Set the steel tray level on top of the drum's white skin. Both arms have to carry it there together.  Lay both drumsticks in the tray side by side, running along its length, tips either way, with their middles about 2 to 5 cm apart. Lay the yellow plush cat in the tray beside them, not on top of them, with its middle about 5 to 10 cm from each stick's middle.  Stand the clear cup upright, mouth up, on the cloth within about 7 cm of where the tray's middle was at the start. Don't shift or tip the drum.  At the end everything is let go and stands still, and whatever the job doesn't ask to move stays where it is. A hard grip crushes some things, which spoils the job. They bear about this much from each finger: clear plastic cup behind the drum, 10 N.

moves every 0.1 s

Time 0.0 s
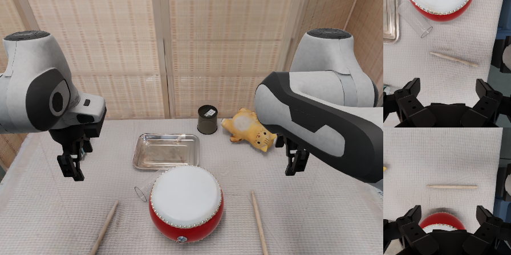C544 R559633357501600500503500400085e562547239 L432631353499600497505497400085e438546237

R497503505500497500460 L501503505500497500460
R493507511501494501460 L501507511499494499460
R486514521501487501460 L503514522499487499460
R480522530501481502471 L505522532497482498469
R481524527499483502484 L505523531496483498485
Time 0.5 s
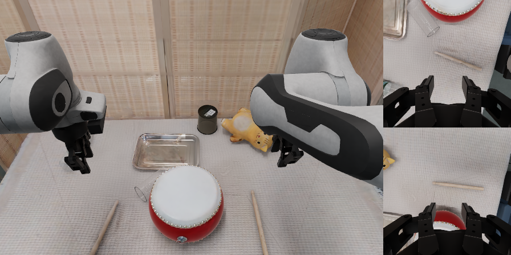C544 R556634362500600505515504401040e563545242 L433633357500600500515500401041e438544240

R479529531498482503500 L505527536494482497494
R479529535498481503500 L505529540494480497500
R480525534499483504500 L505526538495481497500
R478526536498482504500 L506528540495480497500
R477527538499480504500 L506528541495478497500
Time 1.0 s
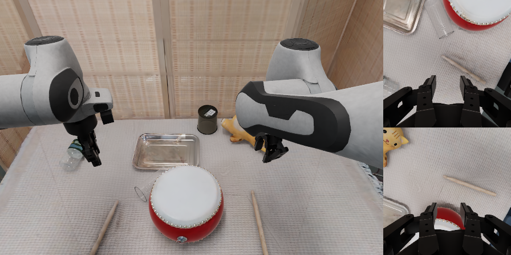C544 R549642372498600506537506407038e564541255 L434641369503600497536496407038e438540256

R479524535499482504500 L506525537495480497500
R478526536499481504500 L506527539495480497500
R477528538499480504500 L506528542495479497500
R479525535499482503500 L506526538496481497500
R478527537499481503500 L507528540496480497500
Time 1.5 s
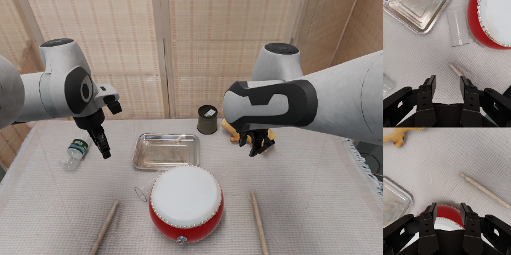C544 R542649383494600507558509419038e563538271 L435648381506600496557493418038e437538273

R476529539499480503500 L507530542496478497500
R479526535499482503500 L506527538496480497500
R478528537499481503500 L507528539496480496500
R477530539500480503500 L507529541496479496500
R480527536500482503500 L506527538496481496500
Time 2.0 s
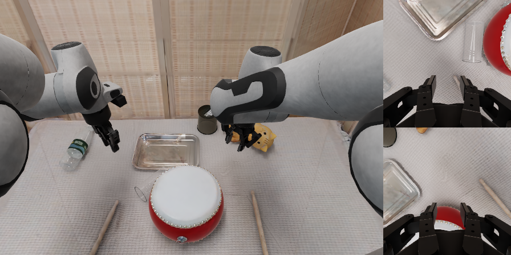C544 R533656394490599506575512435038e559539286 L436655393510599496574490434038e436540288

R479529538500482503500 L507529540496480496500
R478530539500480503500 L507530542496478496500
R480527536500482503500 L507528538497480497500
R478529538501482503500 L507529540496480497500
R476530540501481503500 L508531542496479496500
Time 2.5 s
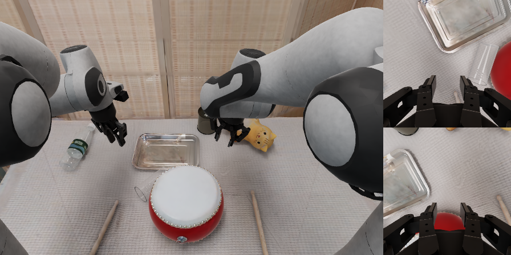C544 R527664405486599505588515455038e555543301 L436663405513599496587486453038e434544302

R477527536501482503500 L508528538497481496500
R475529538501481503500 L508530541497480496500
R476529538501481503500 L509530541497479496500
R478528536501482503500 L508528538497480497500
R480527534501484503500 L508526535497482497500
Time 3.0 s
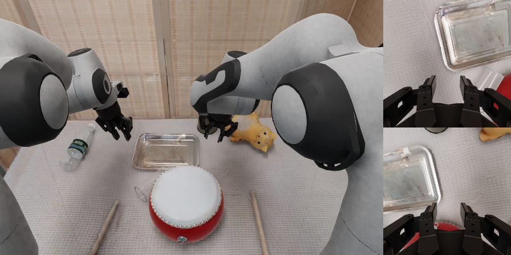C544 R518671416483599503596517477038e551549313 L437670417517599498595483475038e433550314

R483524530500487503500 L508524531497485497500
R486521526500489503500 L507521527498487497500
R489518522500491503500 L506518524498489498500
R491515517499492503500 L505516520499490498500
R492513514499493503500 L505514517499492498500
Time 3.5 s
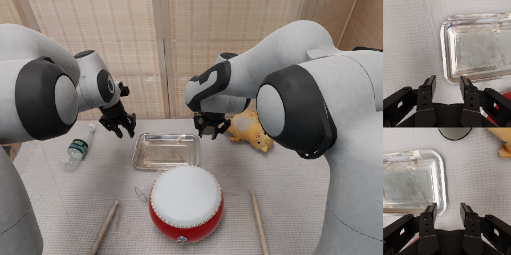C544 R514676423482598503598518490038e549554321 L438675424519598499597481488038e433555320

R493512512499494503500 L504513515499493498500
R493511511498495503500 L504513514499493498500
R493512510498495503500 L504513514498493499500
R492512510498495503500 L504514514498493499500
R494511509498496503500 L504513512499494499500
